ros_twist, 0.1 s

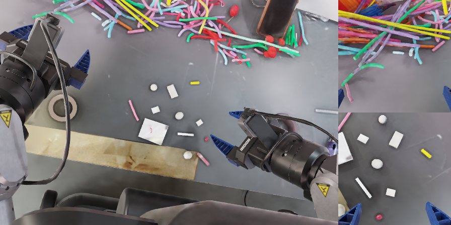R 252 -86 111, 36 47 -81, 86 -51 8, 67. L 342 305 149, 77 -24 -58, -28 -96 4, 102. Camera 100 233 855, 20 -23 -95, 16 -95 27

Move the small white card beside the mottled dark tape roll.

right_twist: {linear: {x: -0.048, y: 0.125, z: -0.046}, angular: {x: -0.12, y: 0.19, z: 0.39}}
right_gripper: {position: 0.066}
left_twist: {linear: {x: 0.000, y: 0.000, z: 0.000}, angular: {x: 0.00, y: 0.00, z: 0.00}}
left_gripper: {position: 0.102}
